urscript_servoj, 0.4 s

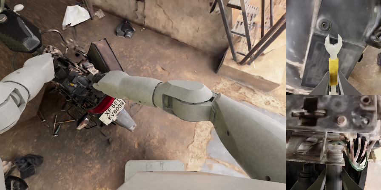R joints -56 12 96 43 -75 -47 -11, 559 333 836, 21 29 -93, 81 -59 0, 19. L joints 57 45 -88 -34 -13 -28 54, 637 566 816, -1 -1 -100, -94 34 1, 12. Torso joints -170. Base. Camera 157 60 1601, 44 2 -90, 0 -100 -3
servoj([-0.9734, 0.2165, 1.6690, 0.7529, -1.3061, -0.8128, -0.1931]) # right
rq_move(202) # right
servoj([1.0015, 0.7878, -1.5415, -0.5918, -0.2208, -0.4896, 0.9506]) # left
rq_move(222) # left
set_torso([-0.170])
set_base([0.000, 0.000, 0.0000])

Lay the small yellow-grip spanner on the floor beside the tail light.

servoj([-0.9713, 0.2043, 1.6705, 0.7690, -1.2882, -0.8376, -0.1725]) # right
rq_move(255) # right
servoj([1.0126, 0.8150, -1.5377, -0.6370, -0.2170, -0.4727, 0.9699]) # left
rq_move(255) # left
set_base([0.000, 0.000, 0.0016])
